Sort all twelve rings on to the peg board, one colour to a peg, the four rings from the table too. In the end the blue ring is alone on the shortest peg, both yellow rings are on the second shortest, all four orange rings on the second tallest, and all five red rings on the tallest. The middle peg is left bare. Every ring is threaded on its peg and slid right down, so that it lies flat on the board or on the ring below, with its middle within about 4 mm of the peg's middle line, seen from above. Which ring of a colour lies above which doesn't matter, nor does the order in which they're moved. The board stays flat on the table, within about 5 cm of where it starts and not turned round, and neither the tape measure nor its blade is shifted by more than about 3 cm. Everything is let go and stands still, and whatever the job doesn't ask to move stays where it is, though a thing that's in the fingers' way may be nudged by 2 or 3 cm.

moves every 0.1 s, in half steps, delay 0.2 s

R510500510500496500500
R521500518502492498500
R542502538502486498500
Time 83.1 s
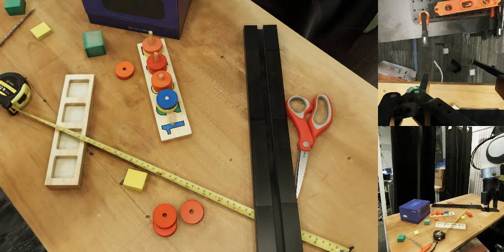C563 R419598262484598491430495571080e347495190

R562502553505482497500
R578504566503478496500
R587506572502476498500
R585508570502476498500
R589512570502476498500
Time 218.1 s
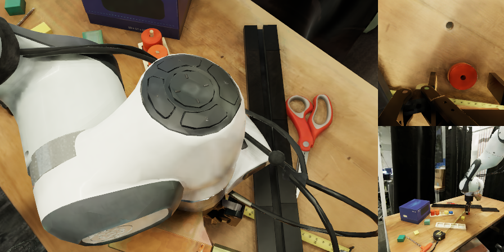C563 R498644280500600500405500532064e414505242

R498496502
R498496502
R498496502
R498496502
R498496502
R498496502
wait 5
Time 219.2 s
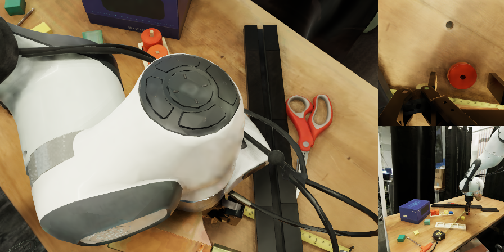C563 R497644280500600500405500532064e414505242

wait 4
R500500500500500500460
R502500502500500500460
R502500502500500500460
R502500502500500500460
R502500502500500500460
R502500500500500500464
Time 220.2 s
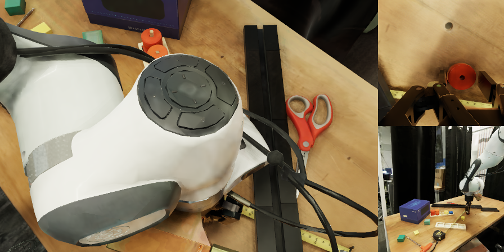C563 R497644280500600500405500532039e414505242

R502488500500500500464
R502476500500500500464
R498454510
R495436519
R484424544498496502490
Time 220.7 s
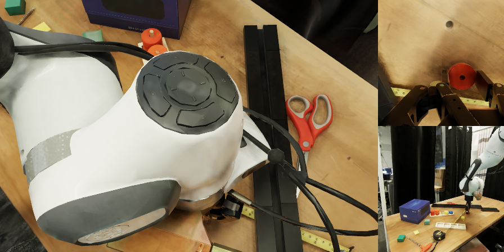C563 R498642280501600501405500532036e413504242

R478418565497494504490
R478426579495492503490
R479440584496492501490
R482452582496492501490
R484464580494492501490
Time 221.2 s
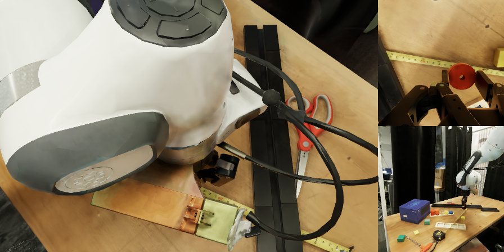C563 R495629291501600503404500528036e407500241

R486468581493492503490
R488470583493492503490
R489474585494492501490
R491482588494492501490
R492488590492492501490
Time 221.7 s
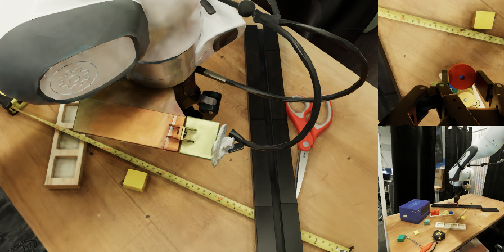C563 R490621307500600503403500523036e404500244

R494494592492494501490
R496498595492494501490
R498500595492492501490
R498504595492492501490
R497506597494492501490
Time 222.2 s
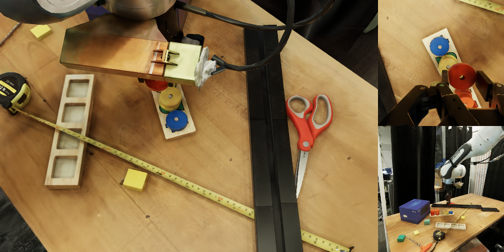C563 R485616325501600503401500517036e404502249

R500508593494494501490
R500516593494494501490
R500520591492494501490
R505522576492494501490
R506530568492496501490
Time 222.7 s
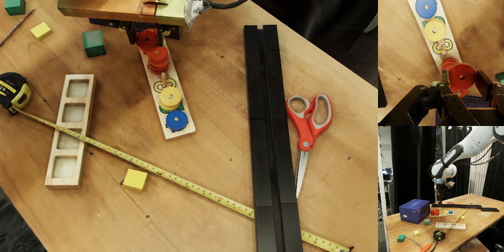C563 R481616342500600503401500511036e406507256

R508532558494498499490
R509534550494498499490
R512528535494500499490
R512528524494500499490
R513528517494500501490
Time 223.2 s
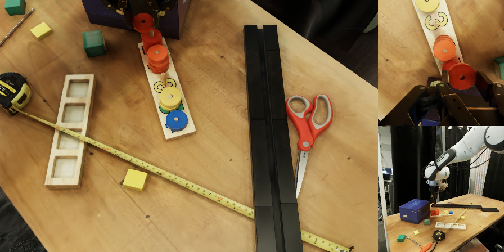C563 R478619353500600503400500508036e408513263

R512530512494500501490
R512530512
R510526510
R511526508
R511526506
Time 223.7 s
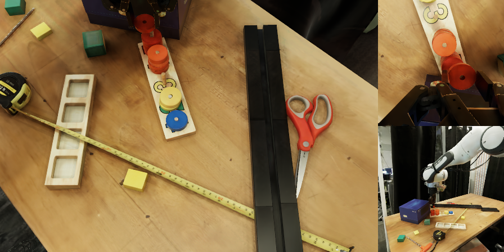C563 R478623356499600502400499507036e409516266

R513528506
R513522504
R513518506
R513514506
R513512506
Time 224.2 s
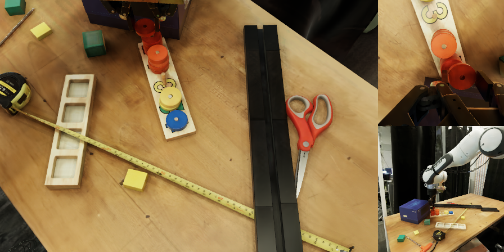C563 R478626356499600501400499507036e410518267

R513510506
R513510504
R511510504
R508508501
R506504499
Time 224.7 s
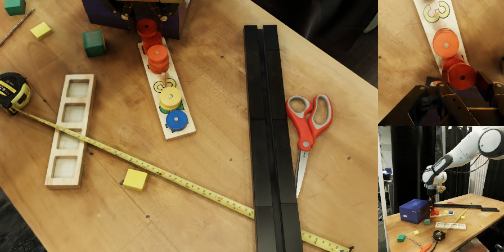C563 R479626357500600500400500507036e410519267

R503500496
R501496496
R498496498
R496498497
R496498499
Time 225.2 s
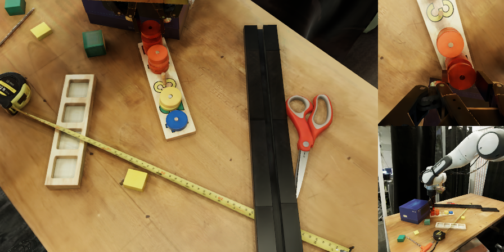C563 R480627357500600500400500507036e412520268

R496500497
hold
hold
hold
hold
R500502498
R502504500
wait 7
R504502503
R504502503
R504504503
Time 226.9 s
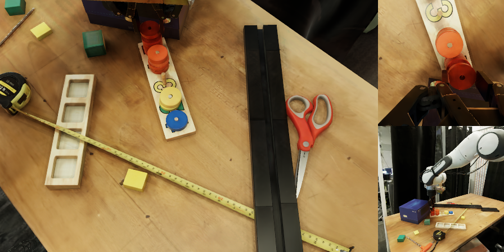C563 R480628357499600499400499507036e412521268

R504506503
R503506505
R503508505
R504510503
R504512503
R504512503
R504512503
R504512503
R504512503
R504512503
R505504505
R505496507
R503494505
R503494505
R502496502
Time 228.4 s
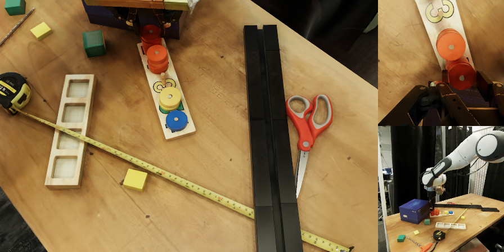C563 R480630357499600499400499507036e412522268

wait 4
R500500500
R500502502
hold
hold
R500502502500500500528
R500502502500500500528
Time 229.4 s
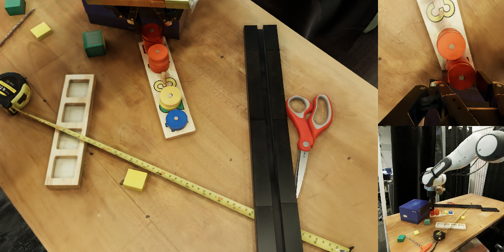C563 R480630358500600500400500507036e412522268

R500502502500500500528
R500502500500500500521
R500490500500500500512
R500476500
R501452494
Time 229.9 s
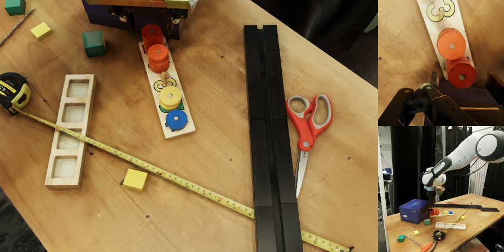C563 R480630358500600500400500507062e412521268

R501430484
R500414464
R497404445
R498414433495500503500
R495428424495500505500
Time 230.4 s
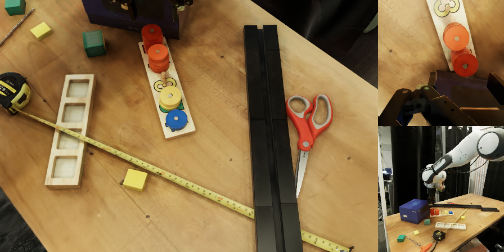C563 R483622358502600502400502508064e412519267

R490454429495498505500
R485472436497498508500
R481484446497498508500
R478488452497500508500
R476490461497500508500
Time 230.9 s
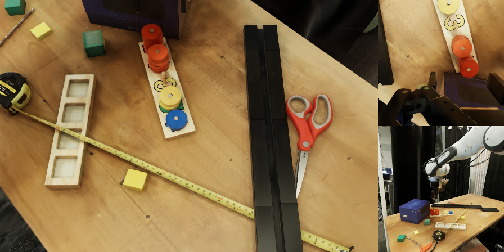C563 R487611351503600501400503508064e410513262

R475490469497500506500
R476490474497498506500
R476490475499498506500
R478490476499498506500
R478490476499500506500
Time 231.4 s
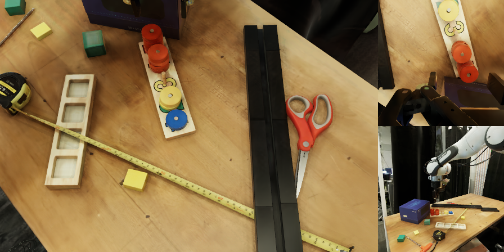C563 R487611349503600501400502508064e409512261

R479490478499500506500
R482492485
R487496494
R492500501
R497502504
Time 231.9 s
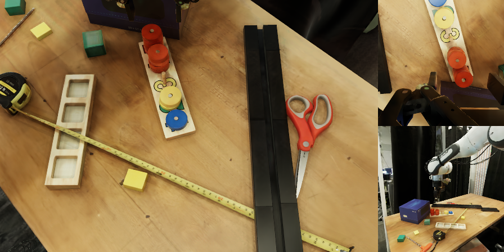C563 R484610346501600500400501507064e408510259

R501504504
R503504505
R503502505
R503502505
R503502505
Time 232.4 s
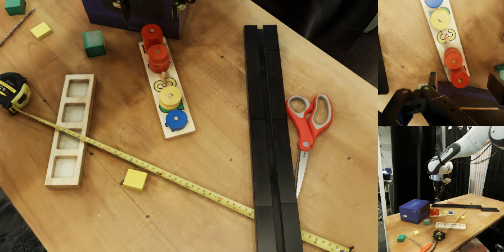C563 R483610345500600500400500507064e408509258

R505502505
R505502505
R505502505
R505502505
R505502505
R505502505
R504502503
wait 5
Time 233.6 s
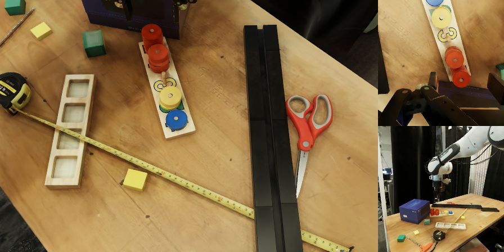C563 R484610346500600500400500507064e408510259

hold
hold
hold
hold
hold
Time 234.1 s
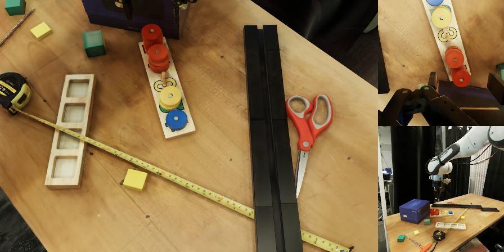C563 R484610346500600500400500507064e408510259

done
